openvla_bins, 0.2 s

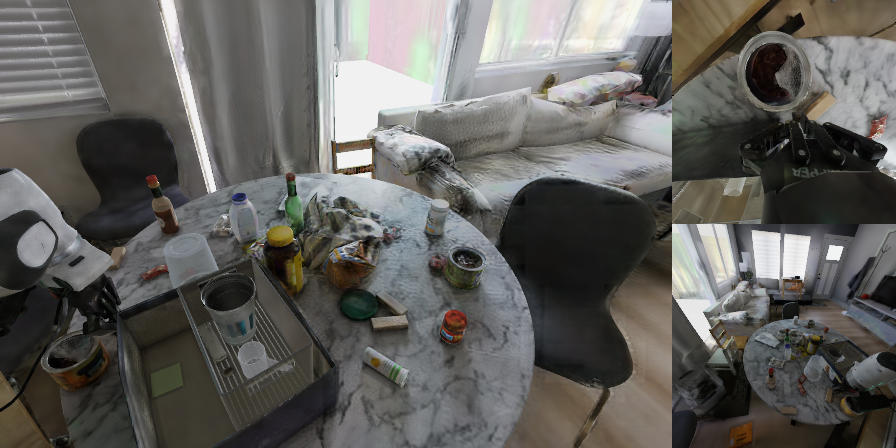R -421 204 642, 12 78 61, -38 -54 75, 12. Camera 584, 0 -81 -59

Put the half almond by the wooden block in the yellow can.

126 120 128 128 127 130 1
